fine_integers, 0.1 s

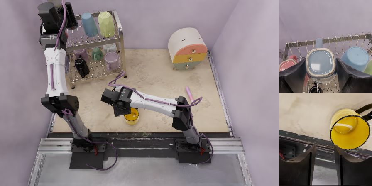R 154 107 138, 30 14 -94, 23 -97 -7, 36. L 532 366 479, 99 12 -9, 12 -99 -1, 56. Camera -169 15 954, 49 -1 -87, 0 -100 1
15410,10657,13831,-29815,-3310,-4862,3559,53163,36594,47855,-22514,-1238,-20625,5577

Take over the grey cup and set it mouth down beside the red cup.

16433,9531,13510,-30315,-3452,-5695,3564,52484,36395,49638,-22117,-1156,-21146,1534
